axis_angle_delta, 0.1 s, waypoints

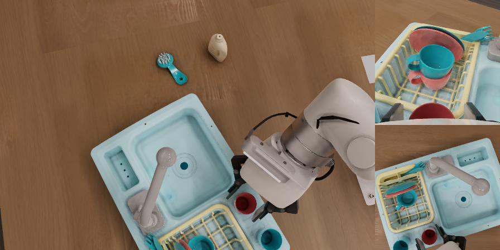R 394 49 155, 54 44 -72, 64 -77 1, 55. Camera 504 35 832, -4 -23 -97, -99 17 0

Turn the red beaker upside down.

position: -0.4 -0.4 -0.6; rotation: 0.72 -0.69 -0.06 8.9; gripper: 5.6
